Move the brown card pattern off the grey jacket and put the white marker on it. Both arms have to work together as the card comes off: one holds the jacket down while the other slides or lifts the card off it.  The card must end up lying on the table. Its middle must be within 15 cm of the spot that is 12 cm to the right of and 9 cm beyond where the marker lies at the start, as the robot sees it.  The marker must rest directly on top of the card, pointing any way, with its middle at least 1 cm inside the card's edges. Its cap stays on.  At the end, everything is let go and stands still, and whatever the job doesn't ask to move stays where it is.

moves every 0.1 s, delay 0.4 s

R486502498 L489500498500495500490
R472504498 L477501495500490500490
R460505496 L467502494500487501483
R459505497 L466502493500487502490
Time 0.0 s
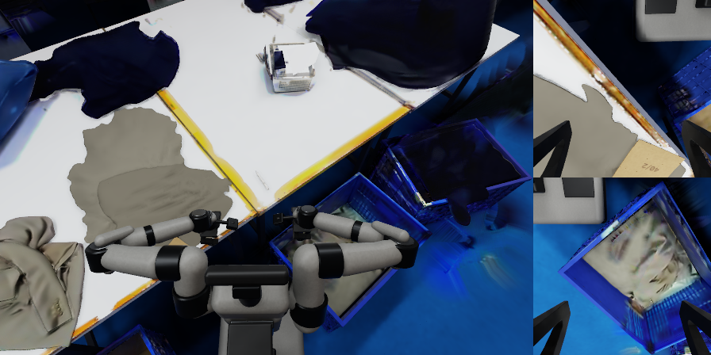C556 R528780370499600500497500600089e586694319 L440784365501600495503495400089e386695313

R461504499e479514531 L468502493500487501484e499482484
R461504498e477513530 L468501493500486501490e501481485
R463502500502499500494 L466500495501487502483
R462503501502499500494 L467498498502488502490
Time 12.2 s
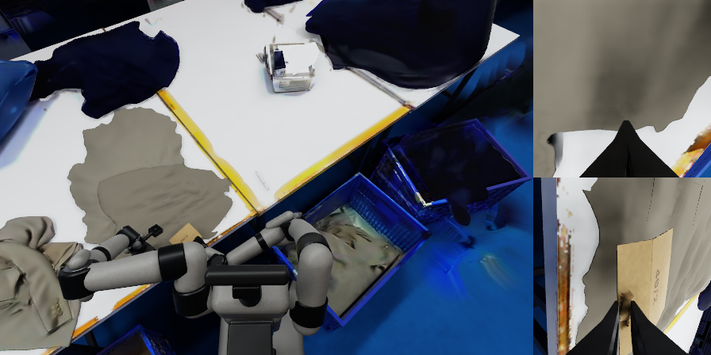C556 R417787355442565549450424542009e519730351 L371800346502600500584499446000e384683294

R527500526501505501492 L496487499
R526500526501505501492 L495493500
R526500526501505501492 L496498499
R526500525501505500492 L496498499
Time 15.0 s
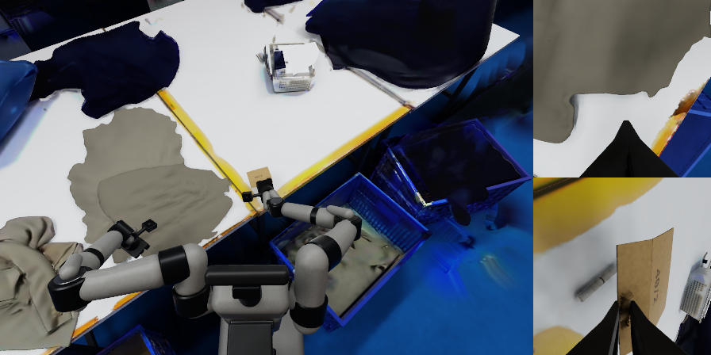C556 R489786431475562575480421558009e560719347 L370785345501600500584499446000e387674287

R524517520
R518518520
R518521520
R518523519
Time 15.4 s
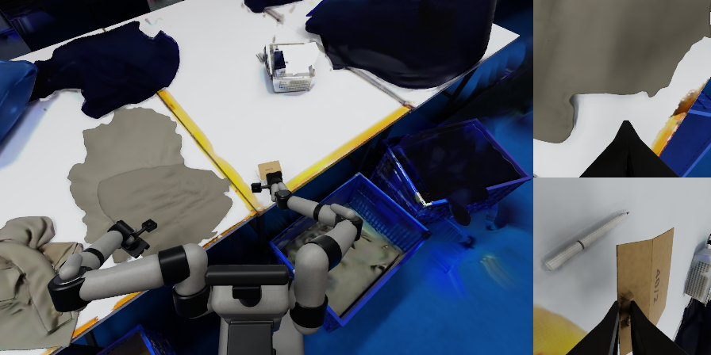C556 R499786440481561576484421559009e561719347 L370785345501600500584499446000e387674287

R507525509
R498525501
R492519498
R492513500
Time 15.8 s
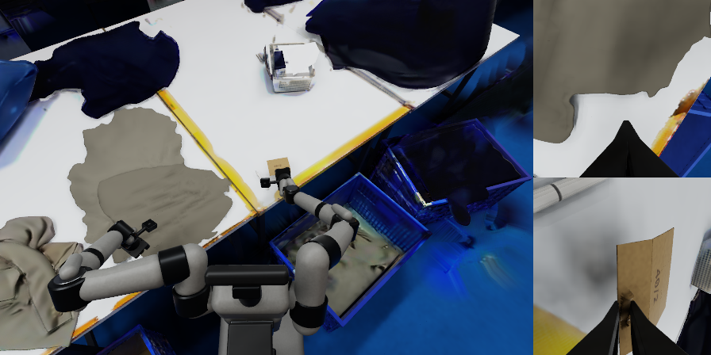C556 R509792450484562577486421560009e558722348 L370785345501600500584499446000e387674287

R496504503501498501514
R497499504501498501508
R497496500501499500519
R499496496501499500511
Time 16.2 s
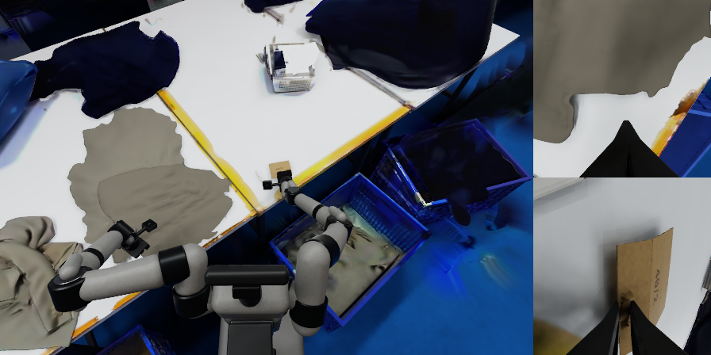C556 R511802452484563576486423562009e554727349 L370785345501600500584499446000e387674287

R500495491501499500514
R505497487500500499508
R508498485500500499507
R507496485
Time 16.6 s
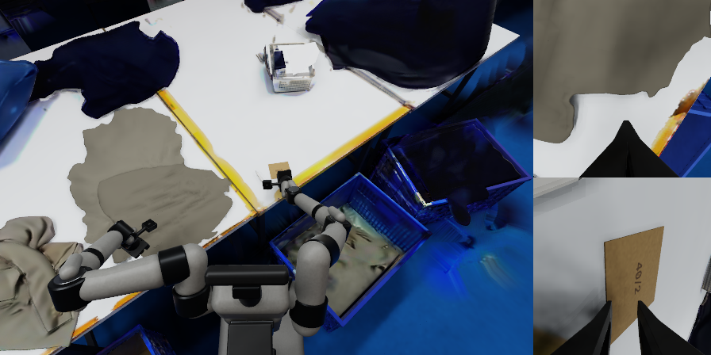C556 R511802453483563576486422561020e553728349 L370785345501600500584499446000e387674287

R506497491
R505495496
R503492498
R502490497
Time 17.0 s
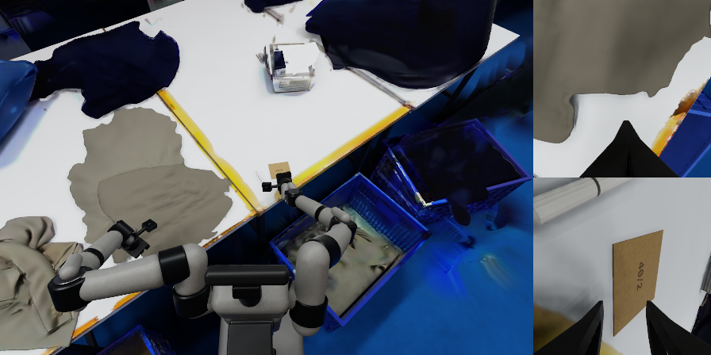C556 R511800448481563575486422561035e558726347 L370785345501600500584499446000e387674287

R503492497
R503495497
R503496498
R502496498e504501497
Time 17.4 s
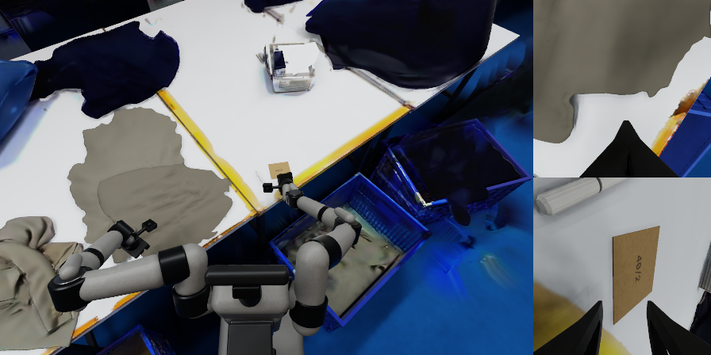C556 R511797446481562576486422561035e561724346 L370785345501600500584499446000e387674287

R502496498e505501497
R502499497
R503501498
R503502499
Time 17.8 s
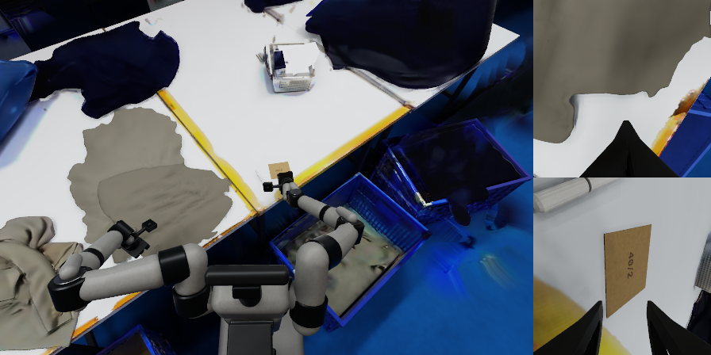C556 R512794445481562576486422560035e562722345 L370785345501600500584499446000e387674287

R502502499
R502502499
R502502499
R501502499
